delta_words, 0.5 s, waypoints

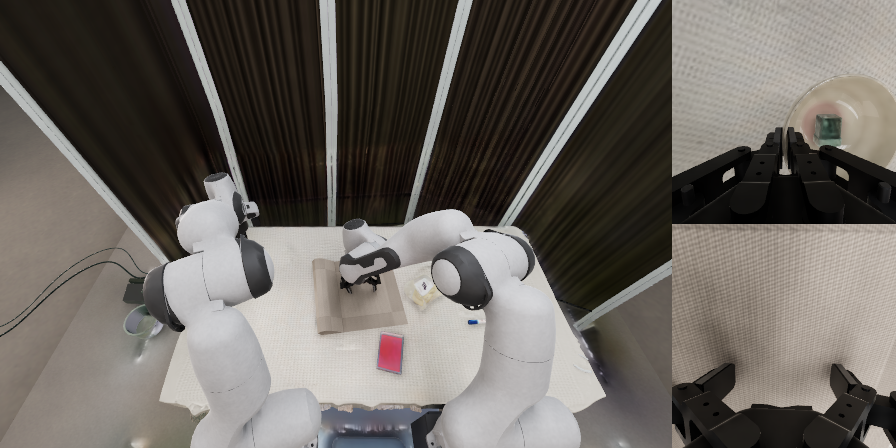R 72 1056 531, 11 97 -24, 99 -9 9, 85. L -362 920 641, 6 99 -13, 40 -15 -91, 4. Camera 1067, -2 77 64, 100 3 0

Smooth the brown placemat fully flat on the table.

R left 8 up 9 away 1 tipaway 0 close 1 L right 0 tipaway 0 close 4
